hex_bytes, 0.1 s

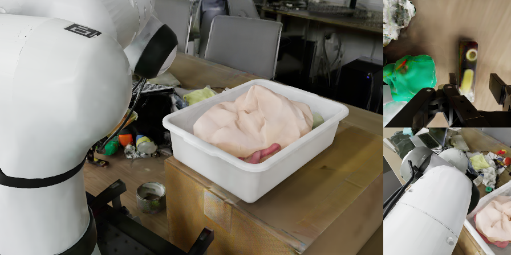R -324 680 1005, -15 99 8, -43 0 -90, 44. Camera 721, 0 50 87, 100 0 0

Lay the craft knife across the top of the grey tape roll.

7FD7FE8487FF7FE7F278F
